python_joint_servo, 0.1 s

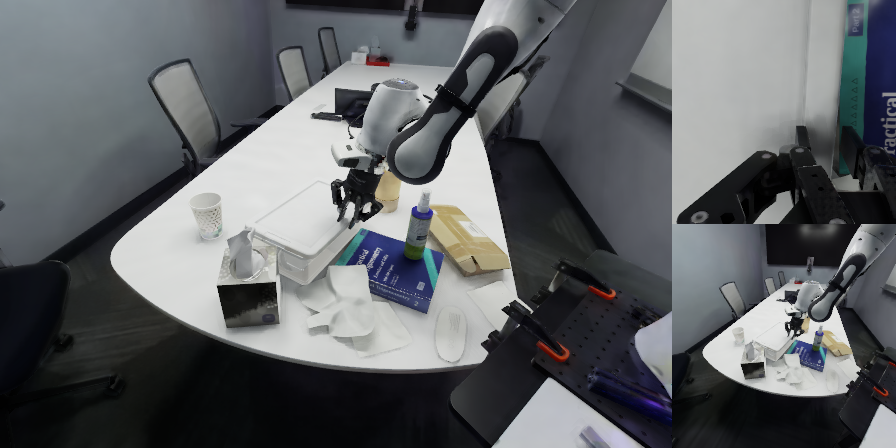R joints -10 44 15 -116 -28 170 -85, 624 110 130, 22 12 -97, -91 -34 -25, 29. Camera 131 572 597, 62 -53 -58, -63 -78 4
arm.servo_j([-0.175, 0.773, 0.264, -2.020, -0.495, 2.975, -1.482])
arm.gripper.move(0.029)

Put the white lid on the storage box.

arm.servo_j([-0.104, 0.772, 0.192, -2.022, -0.516, 3.012, -1.424])
arm.gripper.move(0.000)
